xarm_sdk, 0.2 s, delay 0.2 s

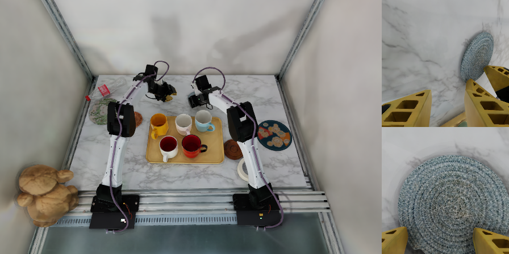R 549 -62 19, 51 22 -83, 41 -91 1, 58. L 557 72 53, 24 -65 -72, 24 -68 69, 28. Camera -189 -13 951, 52 -1 -85, -1 -100 0
right.set_servo_cartesian([549.3, -62.0, 19.0, 179.6, -33.7, 24.2])
right.set_gripper_position(527)
left.set_servo_cartesian([556.9, 71.8, 52.9, 136.3, -0.3, 19.6])
left.set_gripper_position(255)

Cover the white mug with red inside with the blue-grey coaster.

right.set_servo_cartesian([550.1, -10.7, 16.7, 180.0, -37.1, 28.2])
right.set_gripper_position(525)
left.set_servo_cartesian([554.4, 68.8, 54.5, 136.3, 0.4, 19.4])
left.set_gripper_position(252)
